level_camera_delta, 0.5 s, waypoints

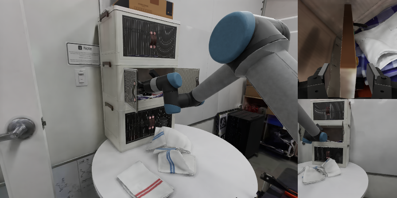R -83 153 859, -74 28 61, 62 66 43, 45. Camera 538, 0 23 97, 100 -1 0

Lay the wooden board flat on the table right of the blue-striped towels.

R490507507500500500500
